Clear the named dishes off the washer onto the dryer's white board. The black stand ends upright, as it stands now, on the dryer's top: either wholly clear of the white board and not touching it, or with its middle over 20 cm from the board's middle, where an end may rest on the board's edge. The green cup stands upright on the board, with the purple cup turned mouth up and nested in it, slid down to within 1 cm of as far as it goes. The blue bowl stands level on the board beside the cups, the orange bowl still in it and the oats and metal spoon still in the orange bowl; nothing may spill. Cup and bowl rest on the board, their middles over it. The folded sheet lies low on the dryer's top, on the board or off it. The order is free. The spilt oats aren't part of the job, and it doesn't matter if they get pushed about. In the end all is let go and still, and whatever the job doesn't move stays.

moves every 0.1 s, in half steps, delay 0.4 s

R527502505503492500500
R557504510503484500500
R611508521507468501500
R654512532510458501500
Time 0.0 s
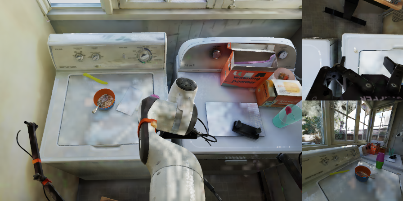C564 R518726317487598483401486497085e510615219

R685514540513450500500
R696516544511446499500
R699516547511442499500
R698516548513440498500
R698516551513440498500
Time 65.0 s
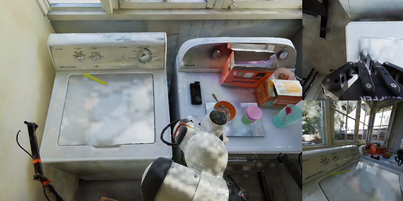C564 R566770320502600498502502600009e522622250

R498496499
R496496499
R496494499
R496494499
R496494499
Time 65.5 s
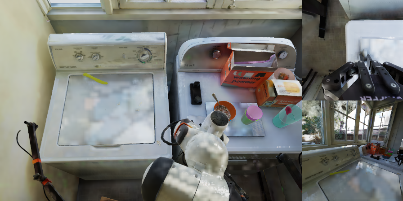C564 R567770320501600500501500600009e523622250

R498494499
R498496499
hold
hold
hold
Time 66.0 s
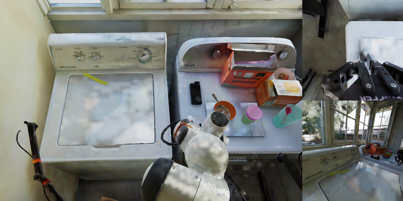C564 R566769320501600500500500600009e523622250

R501500498498500499527
R501500498498500499527
R501500498498500499526
R501500498498500499516
R501500498498500499507
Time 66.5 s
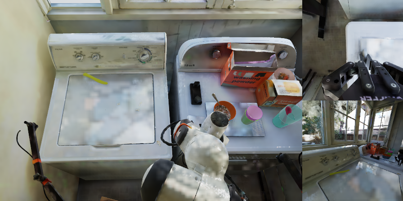C564 R566769320501600501500499600010e523622249

hold
R501474498498500499525
R500448500500500500525
R498408499499500502523
R498378499499502502513
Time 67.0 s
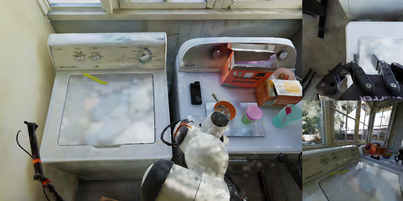C564 R566769320501600501500499600036e522621248

R498360499
R497352500
R496372499
R498394499
R498436499
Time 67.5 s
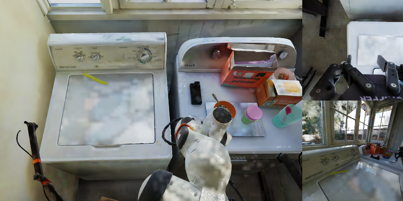C564 R567755320501600500500500600060e520619239

R500470500
R502492501
R503502503
R503502503
R502502504
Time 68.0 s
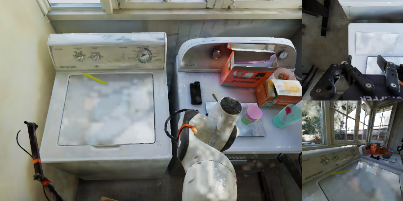C564 R566737319501600502500498600060e516616226

R503502505
R505500507
R503502508
R502502507
R500504506
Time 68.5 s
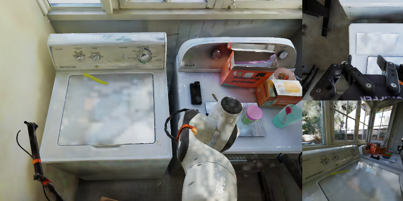C564 R566736319501600501500499600060e516616225

hold
hold
hold
hold
hold
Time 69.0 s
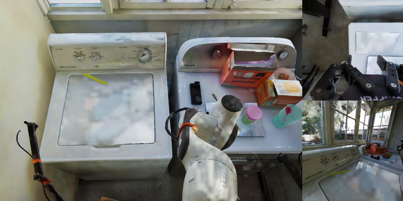C564 R566737320501600500501500600060e516616226

hold
hold
hold
hold
hold
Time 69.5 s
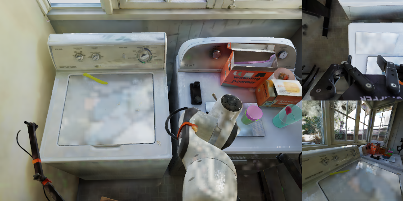C564 R566737320501600500501500600060e516616227

hold
hold
hold
hold
hold
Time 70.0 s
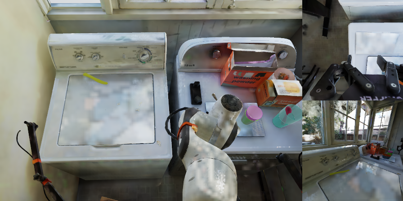C564 R566737320501600500501500600060e516616227

hold
hold
hold
hold
hold
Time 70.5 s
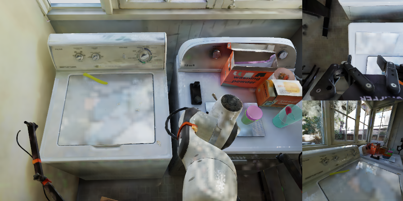C564 R566737320501600500501500600060e516616227

done
